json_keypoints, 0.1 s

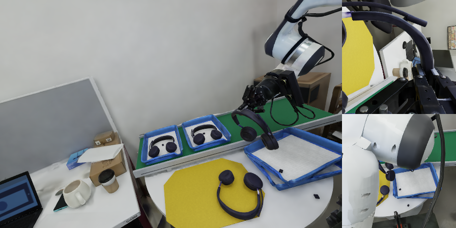R 495 -32 318, -12 95 -29, 13 31 94, 12. Camera 58 315 599, 90 -17 -40, -28 -93 -24
{"arm": {"points": [509.1, -146.4, 353.2, 493.0, -37.3, 303.3, 497.2, -27.6, 333.2]}}

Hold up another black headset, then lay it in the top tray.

{"arm": {"points": [498.8, -159.7, 333.1, 482.6, -54.5, 276.9, 486.0, -46.3, 294.9]}}
